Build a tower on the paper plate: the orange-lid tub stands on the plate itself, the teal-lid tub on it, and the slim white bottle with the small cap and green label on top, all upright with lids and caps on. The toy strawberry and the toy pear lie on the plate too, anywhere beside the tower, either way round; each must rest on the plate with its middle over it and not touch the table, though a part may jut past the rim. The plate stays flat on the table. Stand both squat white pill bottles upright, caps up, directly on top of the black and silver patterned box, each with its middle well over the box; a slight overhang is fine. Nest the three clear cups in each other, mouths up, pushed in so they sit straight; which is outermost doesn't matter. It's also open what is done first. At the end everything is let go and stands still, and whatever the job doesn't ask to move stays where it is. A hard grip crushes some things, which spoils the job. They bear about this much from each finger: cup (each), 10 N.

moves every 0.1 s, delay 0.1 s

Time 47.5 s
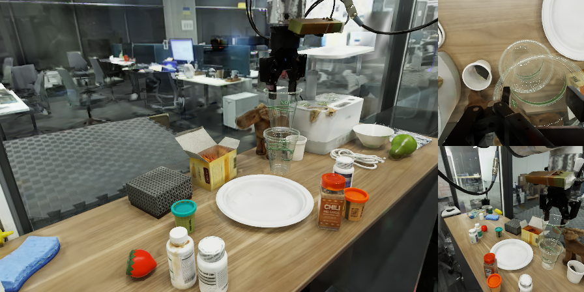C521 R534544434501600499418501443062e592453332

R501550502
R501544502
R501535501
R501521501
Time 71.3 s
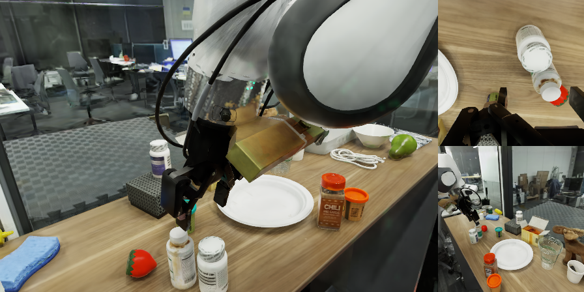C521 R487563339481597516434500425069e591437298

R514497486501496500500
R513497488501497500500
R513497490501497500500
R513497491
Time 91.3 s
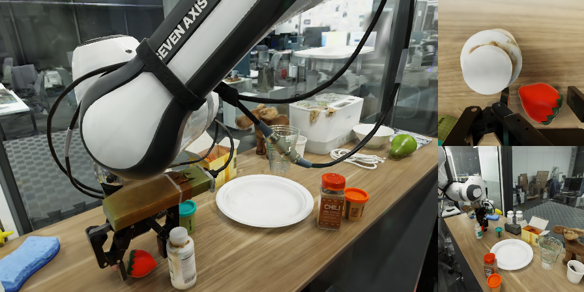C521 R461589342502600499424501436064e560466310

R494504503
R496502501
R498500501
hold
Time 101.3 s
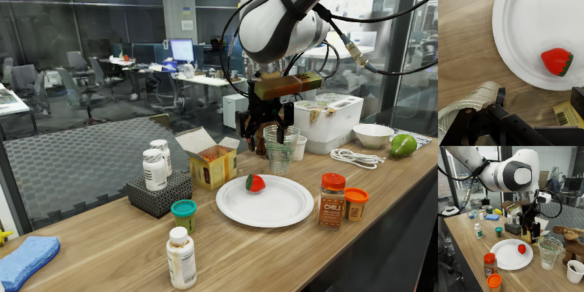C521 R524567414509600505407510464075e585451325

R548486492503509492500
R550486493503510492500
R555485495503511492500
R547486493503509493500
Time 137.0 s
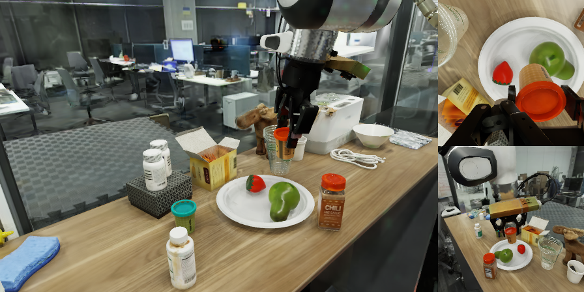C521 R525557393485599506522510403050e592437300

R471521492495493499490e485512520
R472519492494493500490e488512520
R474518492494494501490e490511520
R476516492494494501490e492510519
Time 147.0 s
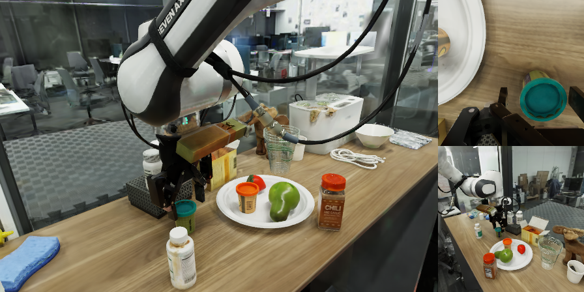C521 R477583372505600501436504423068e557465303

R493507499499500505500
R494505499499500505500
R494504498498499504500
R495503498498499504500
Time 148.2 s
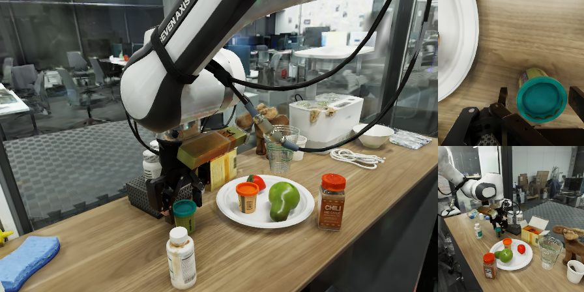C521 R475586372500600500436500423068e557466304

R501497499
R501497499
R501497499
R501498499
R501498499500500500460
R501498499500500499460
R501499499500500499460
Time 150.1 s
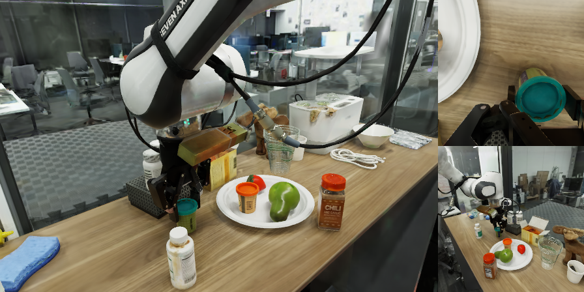C521 R476582372501600500436500423051e559463303

R539451514
R549450519
R551459519
R549468518
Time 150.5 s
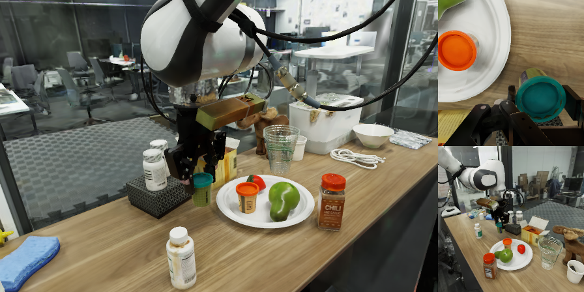C521 R487569378502600500434501425051e566455303

R543477515499497501490
R529486510500497501490
R524490510500497501490
R519492510501497501490
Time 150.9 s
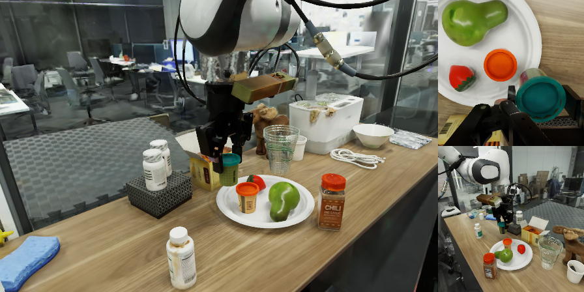C521 R499564382501600499434500425051e573448303

R517492512501497501490
R514492513502497501490
R511493513502497501490
R508494512502497501490
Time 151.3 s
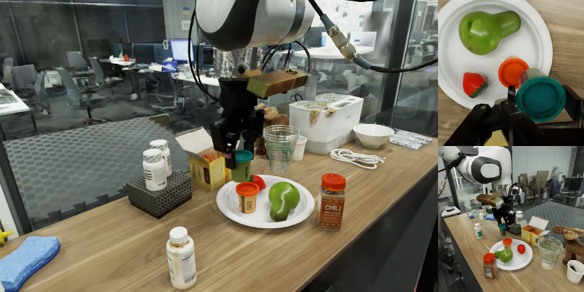C521 R505563384502600498434500425051e576447303

R507495511502497501490
R506496512502497501490
R504496511502497501490
R503497512503497502490
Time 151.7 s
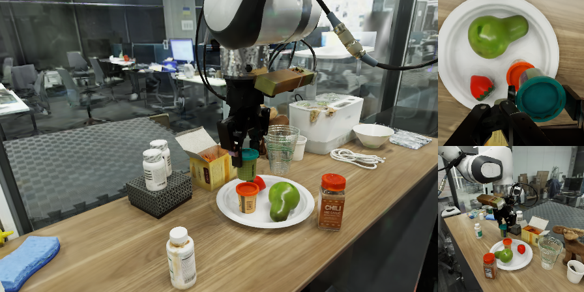C521 R507563385502600497434499425051e577446304

R503498512503498502490
R501497511503498502490
R499496511503498502490
R497496510503497502490
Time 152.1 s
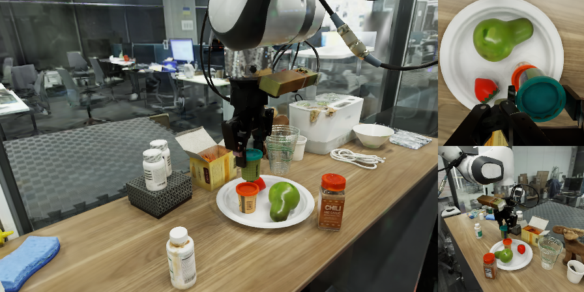C521 R509563385502600497434499425051e578446304

R496495510503497502490
R496495510503497502490
R496495510503498502490
R496496508502498501490
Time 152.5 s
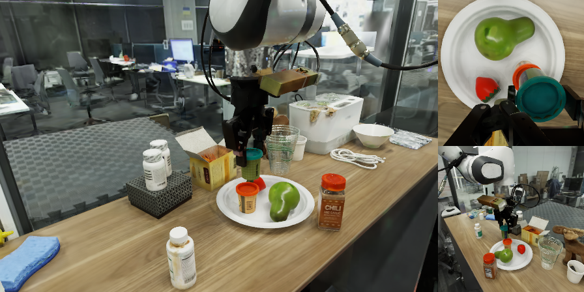C521 R509563387502600498435500424051e578446304

R497497505
R497499503
R496500501
R497500501
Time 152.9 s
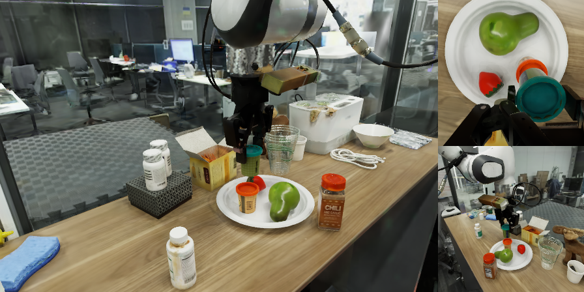C521 R509562388501600499436500423051e578445305

R497500501
R498500501
hold
hold
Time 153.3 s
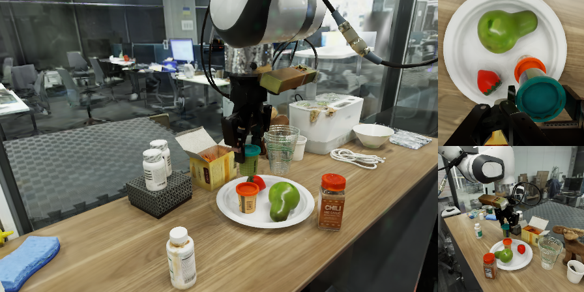C521 R508562388501600500436500423051e578445305

hold
hold
hold
hold
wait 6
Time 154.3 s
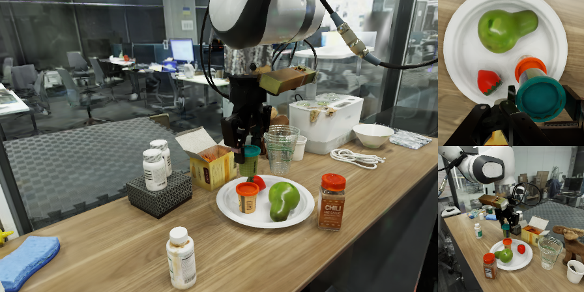C521 R508562388501600499436500423051e578446305

hold
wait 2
R499506500
R497511500
R496514501
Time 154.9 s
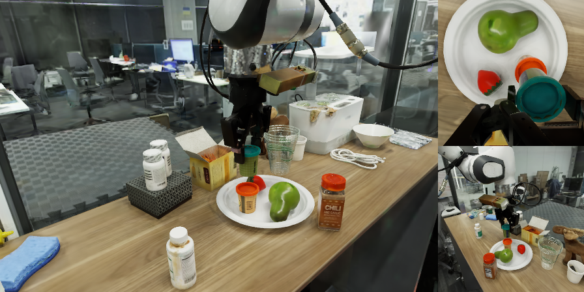C521 R508562388501600499436500423051e577446305

R494513501
R494512501
R494511501
R495511500501501503490
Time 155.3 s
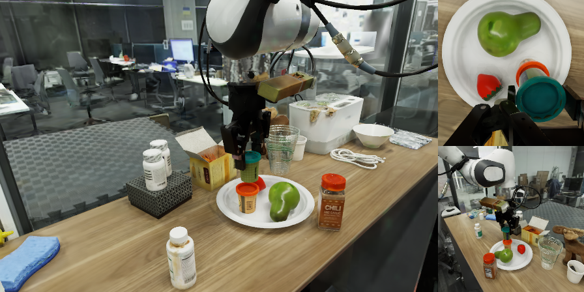C521 R508566388504600499437502423051e575448305

R494509501501501504490
R495509500501501504490
R496508499501501504490
R497507499501501503490
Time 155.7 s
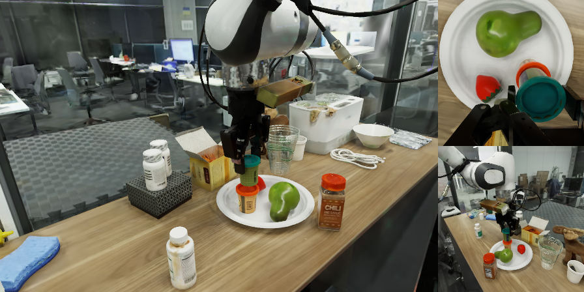C521 R508568388504600499436502423051e575448306

R497505499501500503490
R497504498501500503490
R497503499501500504490
R497503499501500504490
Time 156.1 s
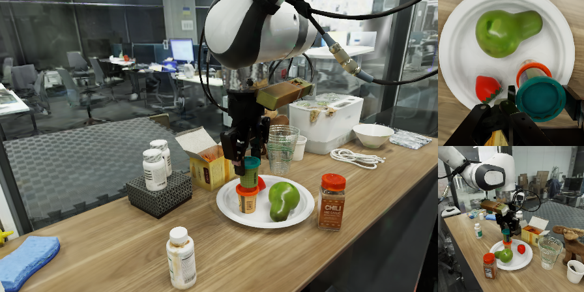C521 R508569388503600500436502423051e574449306

R498503498
R500502497
R501500497
R501498498
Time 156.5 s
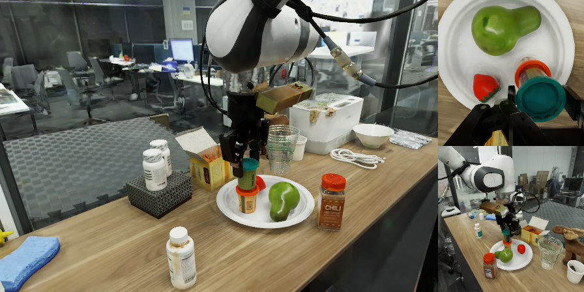C521 R507570388501600500436501424051e574449306

R501497498
R500497498
R501497498
R501497498
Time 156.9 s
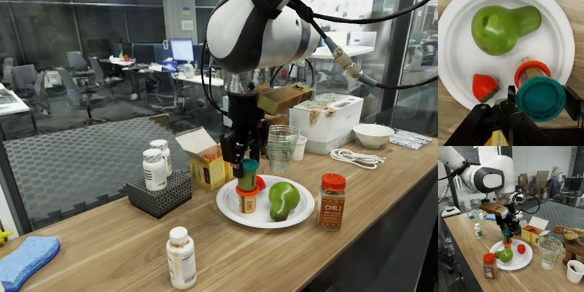C521 R507570388501600500436501423051e574449306

R501498499
hold
hold
hold
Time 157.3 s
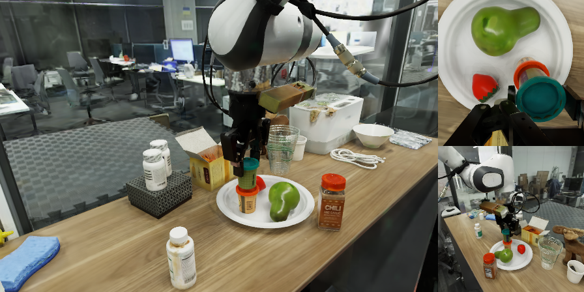C521 R507569388500600500436500423051e575448306

hold
R500503500
R500505500
R499505500500500499517
R499504501500500499517
R499503502500501500517
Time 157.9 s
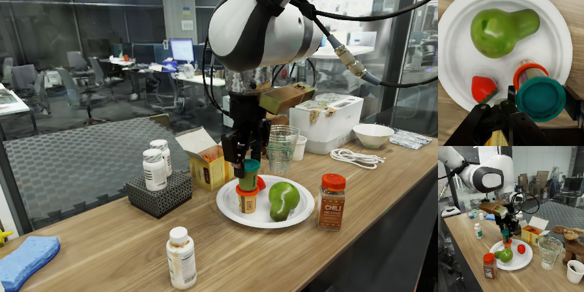C521 R508570387500600500436500423056e575448306

R499503503500501500512
R499503503
R499503503
R499503502
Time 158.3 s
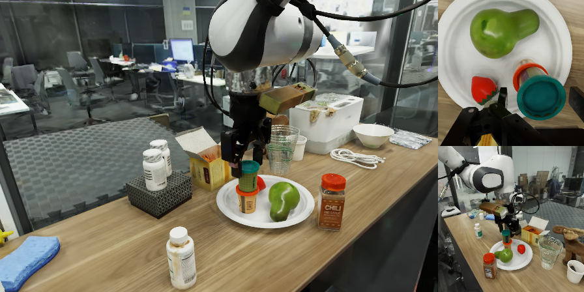C521 R508570387500600499436499423068e575448306

R498503502
R498503502
R498503502
R499502502
R499502503
R498491502
R498481501
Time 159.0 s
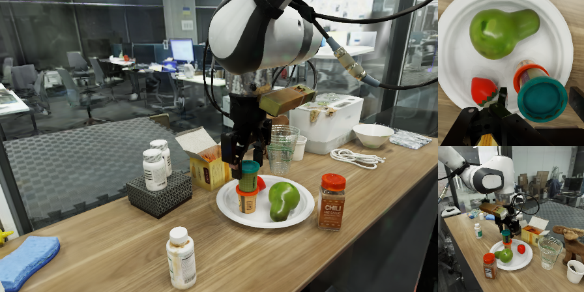C521 R508571387500600499436500423068e575448306

R493466493
R491455483
R488453470
R487456461
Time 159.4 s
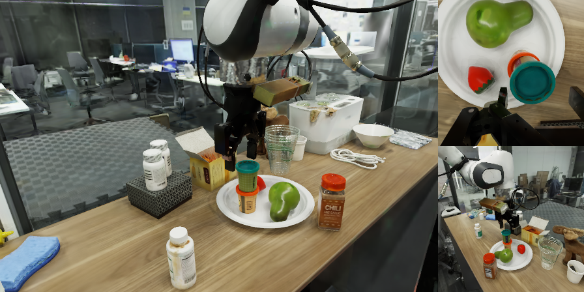C521 R503563386498600500436499423068e576447304

R488464458499501497500
R489475457500501496500
R490483457500501496500
R490488458500501496500
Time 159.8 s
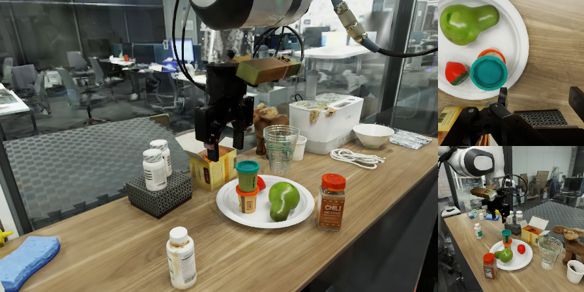C521 R496555375498600500437498422068e579444300

R490493456500501497500
R490495455500502497500
R491497456500502497500
R490499455500501497500
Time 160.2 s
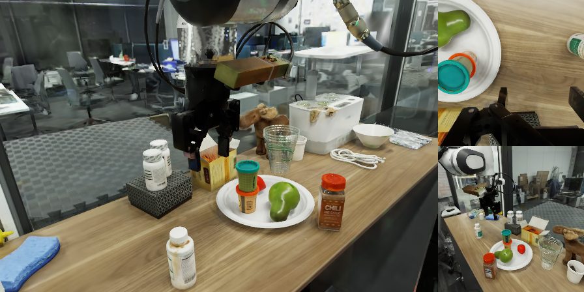C521 R487555362498600500437499423068e578443296

R490502456
R491503459
R497502471
R498503477501502498500
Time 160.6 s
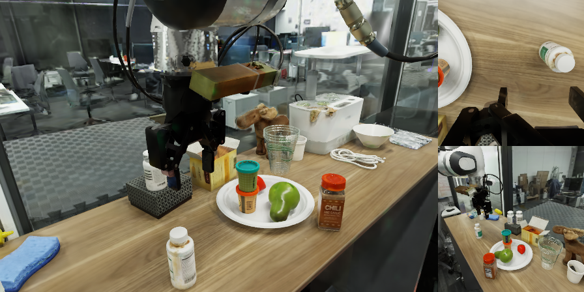C521 R482556349499600499437498422068e577443293

R499504482501502498500
R498506484502502498500
R499506486502501498500
R499506487
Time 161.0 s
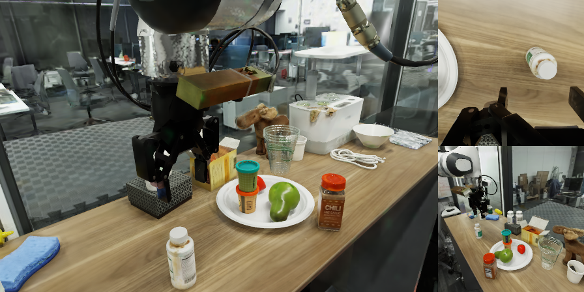C521 R479557344499600498437498423068e577444292

R499505489
R499504491
R500503492
R501502494
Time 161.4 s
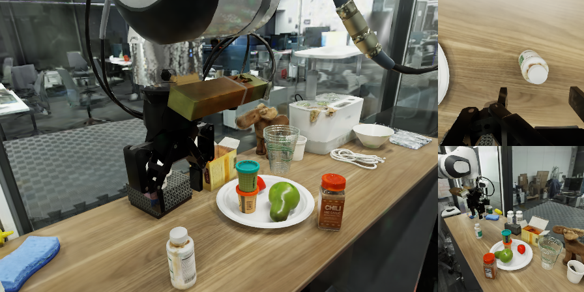C521 R478558341500600498437498422068e576444291

R500503494
R500503494
R500502495
R501501496
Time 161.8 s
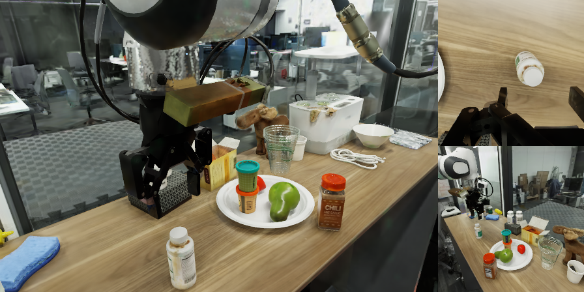C521 R477560340500600498437499422068e575444290

R502500498
R502500499
R503500500
R503500500
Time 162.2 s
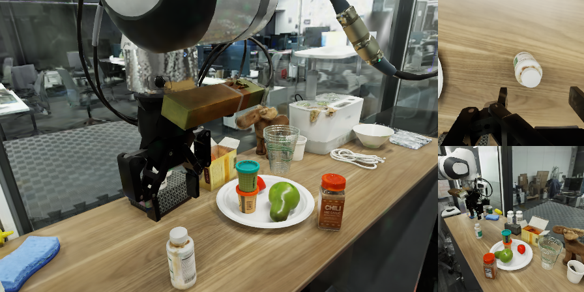C521 R477560339500600498437499422068e575444290

R503499500
R503500500
R503500501
R503500501
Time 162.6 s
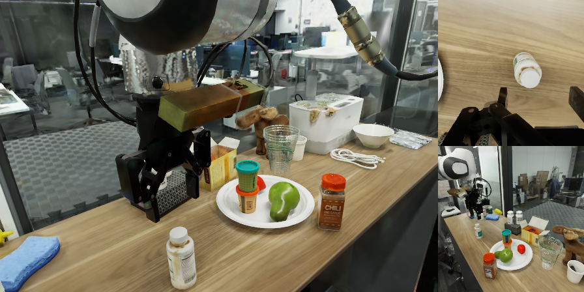C521 R477560339500600500436500423068e575444290

R503500502
R503500501
hold
hold
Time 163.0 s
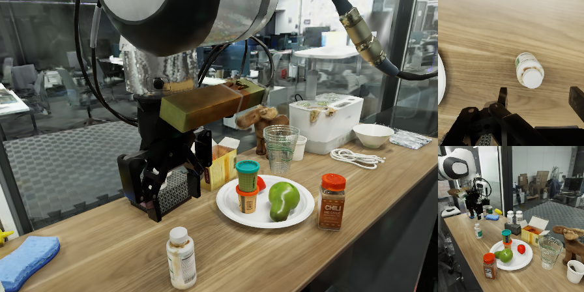C521 R478560339501600500436501423068e575444290

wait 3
R499513500
R498526500
R498527499
R496532498
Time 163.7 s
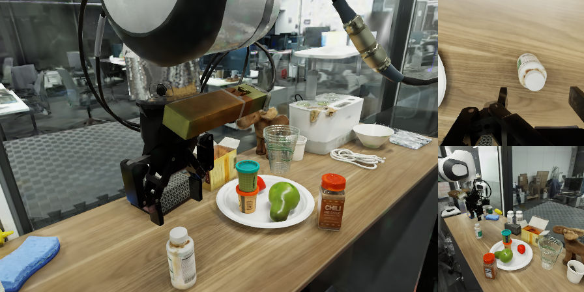C521 R478563340501600501436501423068e574445289

R495532497
R494530497
R494527498
R494519498497500501500
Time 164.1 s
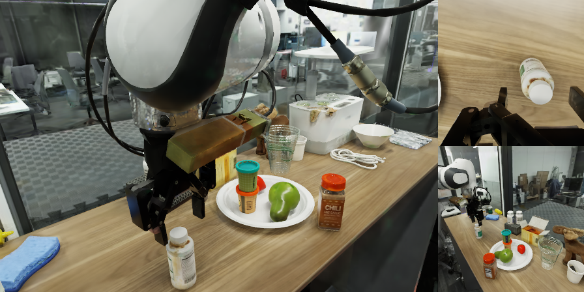C521 R479571340502600502436503424068e571447289

R494516498497499501500
R495514498497499501500
R495514498497499502500
R495514498497499502500
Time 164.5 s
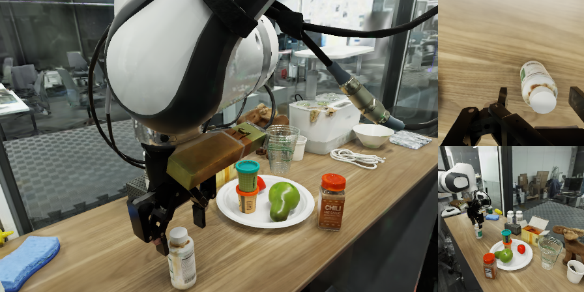C521 R479574339502600503435504424068e569449289

R495513498497499502500
R496513498497499501500
R497513498496499501500
R497511498496499501500
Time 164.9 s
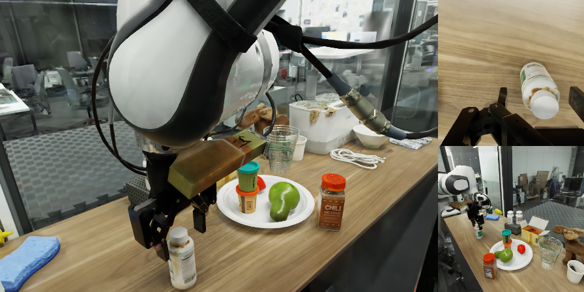C521 R479577339502600503435503424068e568450289

R496509498497499501500
R496507498497499502500
R495506498497498502500
R496505497497499501500
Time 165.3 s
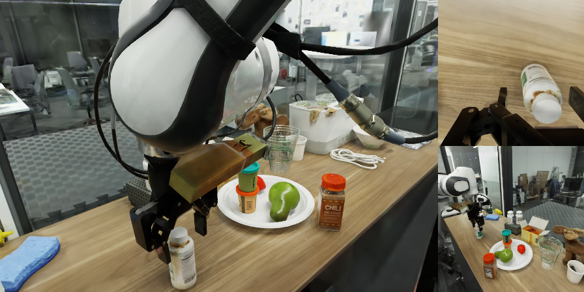C521 R479578339502600503435503424068e567450289

R496505497497499501500
R496504499497499501500
R497503500
R497502501
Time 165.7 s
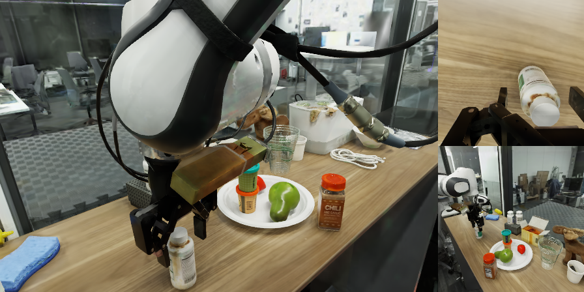C521 R479579339501600500436501423068e567451290

R496500501
R496499500
R497499500
hold
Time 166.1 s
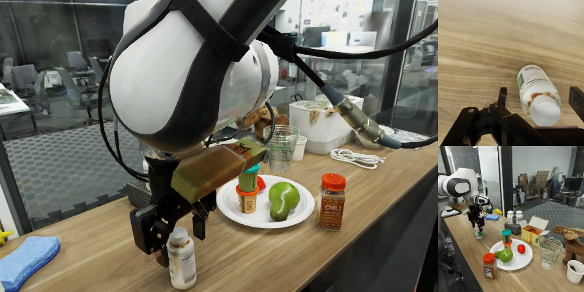C521 R478579339500600500436500423068e567451290

hold
hold
hold
R501500500500500500460
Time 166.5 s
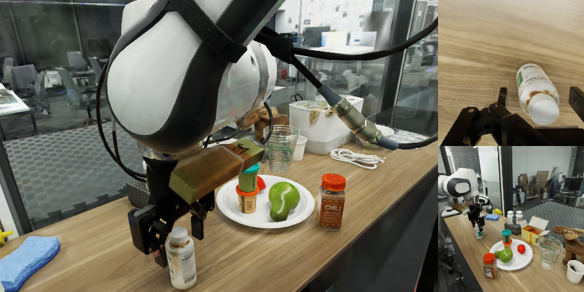C521 R478579339500600500436500423068e567451290

R501500500500500500460
R501500500500500500460
R501500500500500500460
R501500500500500500460
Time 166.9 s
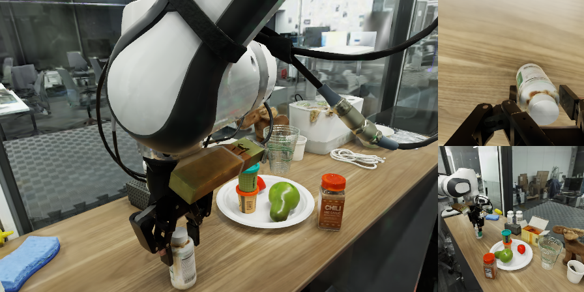C521 R478579339500600500436500423046e567451290

R501500500500500500460
R501500500500500500460
R501500500500500500460
hold
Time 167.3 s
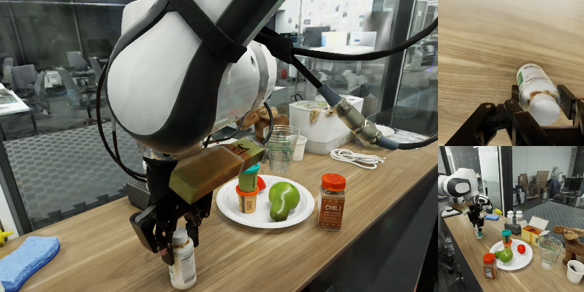C521 R478579339500600500436500423043e567451290

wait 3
R503490500
R505480501
R513466511
R520453519
R530444530
R537441538
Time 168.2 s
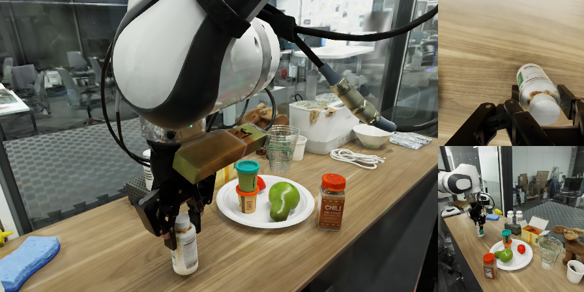C521 R480571345500600500435500424043e571448291

R541444543
R543448545
R540457541
R536464536
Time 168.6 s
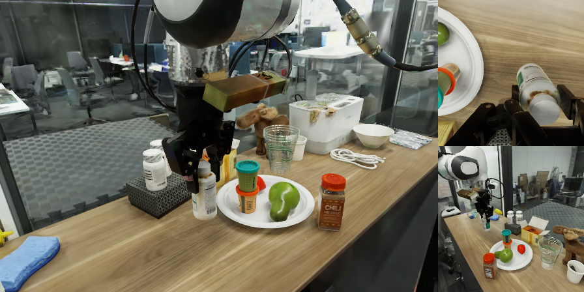C521 R490557360499600500435499424043e579443295

R531469532
R528472531
R527472533
R525473533
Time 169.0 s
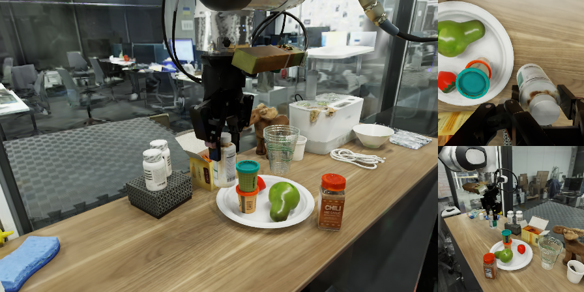C521 R497550369499600499435498424043e583441298

R519477525
R517480523
R515483520
R514485519
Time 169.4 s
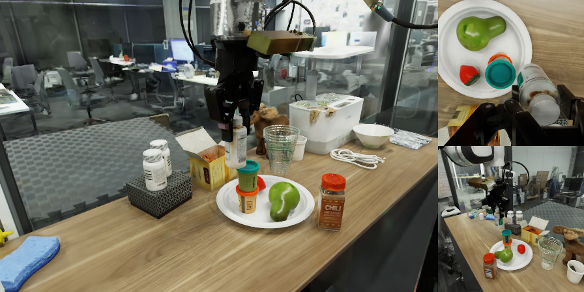C521 R502546378499600499435498424043e585440300

R513486516
R511488515
R510490513
R509491512
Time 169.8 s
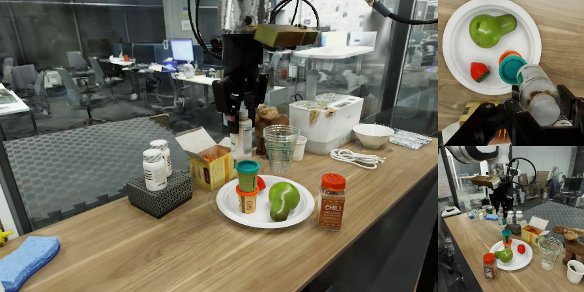C521 R505544383499600499435498424043e586440301

R508492511
R507493510
R506494510
R506495511
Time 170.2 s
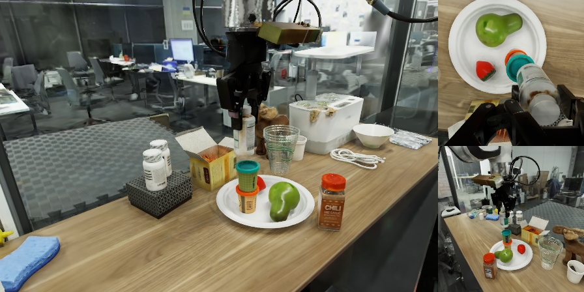C521 R506543385498600499436498424043e586440302

R505496509
R503496508
R502497506
R501496505
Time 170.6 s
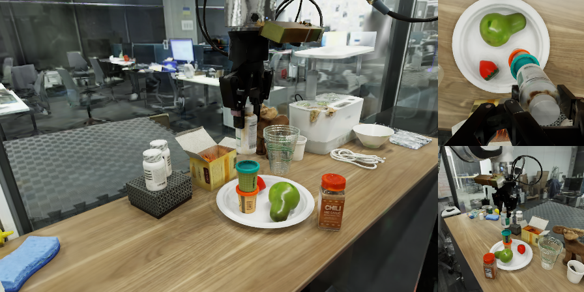C521 R507543386498600499436498423043e586440302

R501496505
R501496505
R501497504
R502498504
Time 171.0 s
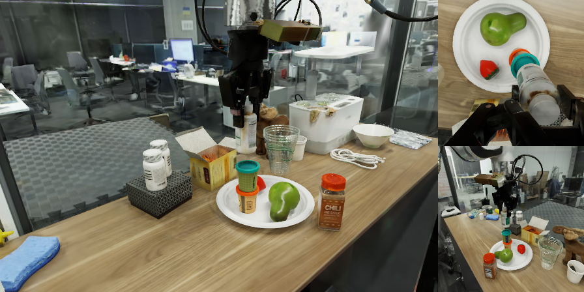C521 R507542387499600499436499423043e586440302

R502499503
R502500501
hold
hold
